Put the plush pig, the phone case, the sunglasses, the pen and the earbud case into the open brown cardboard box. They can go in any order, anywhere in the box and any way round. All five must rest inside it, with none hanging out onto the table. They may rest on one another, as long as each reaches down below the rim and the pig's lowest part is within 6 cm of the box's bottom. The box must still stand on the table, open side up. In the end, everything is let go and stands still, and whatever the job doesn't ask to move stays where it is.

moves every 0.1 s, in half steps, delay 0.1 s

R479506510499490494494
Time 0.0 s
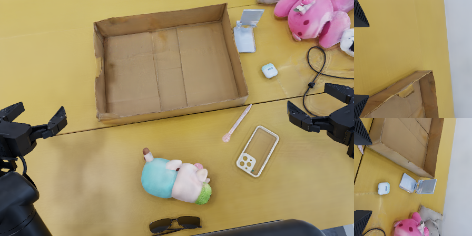C570 R578653320467555577591496542108e595644196 L408660316510557581599499489108e438655200

R458512521499478487494
R439518525497460477495
R429522523497448469500
R435522514496442462500
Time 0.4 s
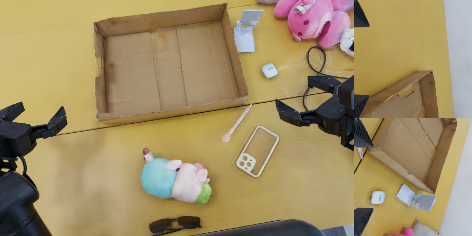C570 R567656325458562566575484564102e608638205 L408660316510557581599499489108e438655200

R443524506494440462500e609424590
R457522499497438460500
R465522490497438460500
R475522482494440462500
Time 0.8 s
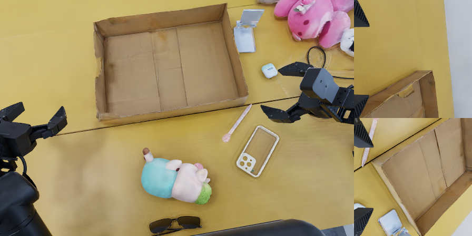C570 R557660324452577543533470590102e627622222 L408660316510557581599499489108e438655200

R480520479494440462500
R488520473497442460500
R491520465497442460500
R495520456496440462500
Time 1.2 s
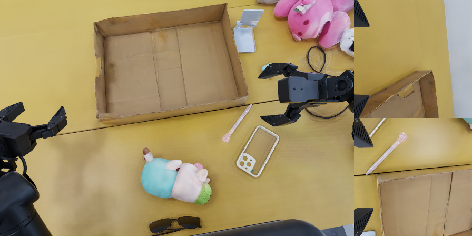C570 R553665317462590520483472594102e635606237 L408660316510557581599499489108e438655200

R502516453498440463500
R507518440496440462500
R507518432496440464500
R512518419497444467500
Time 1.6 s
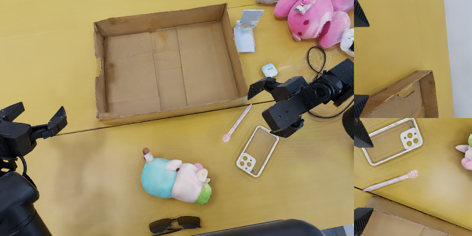C570 R556669304484599504437486577102e635599245 L408660316510557581599499489108e438655200

R517518405496448470500
R518516420497464479500
R515512442499478487500
R509506467499490494500
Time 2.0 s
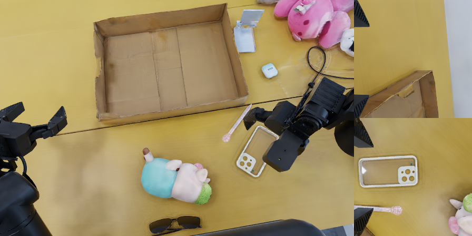C570 R559671289499600501418499557102e635597246 L408660316510557581599499489108e438655200

R503502488
hold
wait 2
R500522500
R500544500
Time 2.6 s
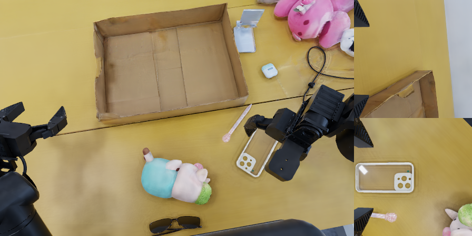C570 R559673288500600501417499556102e636597245 L408660316510557581599499489108e438655200

R499568496
R498580498
R499572494
R499556494
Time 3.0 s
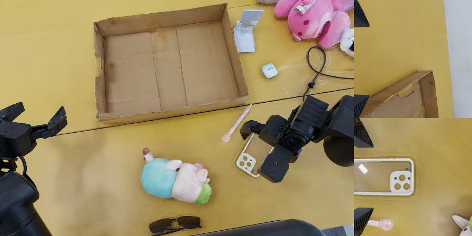C570 R559687288500600501417499556102e634604244 L408660316510557581599499489108e438655200

R499536496
R499522496
R500512500498498500460
R500510500498498500460
